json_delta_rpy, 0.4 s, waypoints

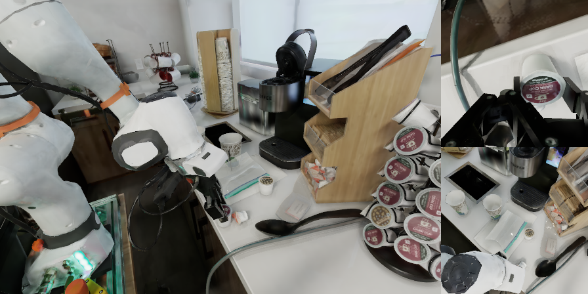R 373 -154 44, 28 -11 -95, 38 92 0, 50. Camera 225 -552 477, 33 81 -49, 90 -42 -9

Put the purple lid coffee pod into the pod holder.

{"arm": {"position": {"x": 64.3, "y": 51.3, "z": 141.1}, "rotation": {"roll": -1.1, "pitch": -1.8, "yaw": 7.9}, "grip": 0.39}}
